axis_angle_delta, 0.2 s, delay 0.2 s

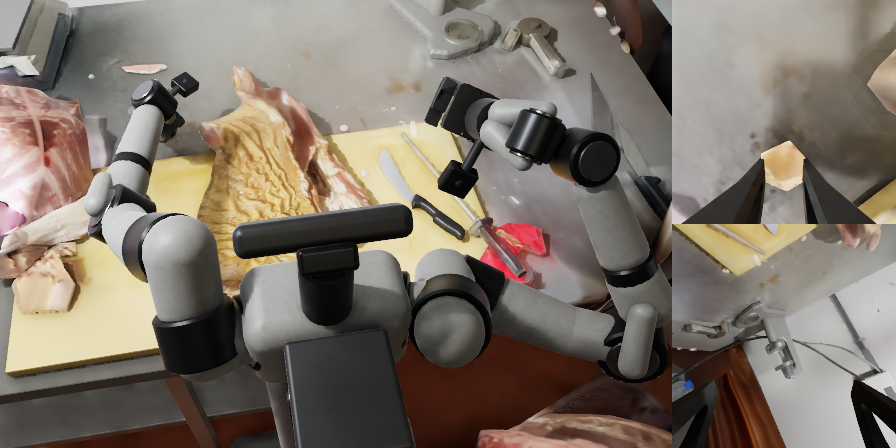R 278 -245 378, 78 1 -63, 29 88 38, 89. L 650 254 43, 40 -7 -91, -71 -66 -26, 24. Camera -364 48 1040, 58 -9 -81, -16 -99 0

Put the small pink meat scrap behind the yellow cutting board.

right position: 0.0 0.0 0.0; rotation: -0.55 -0.40 -0.73 0.1
left position: 0.4 -0.3 -1.5; rotation: -0.82 -0.57 -0.09 0.1; gripper: 0.0
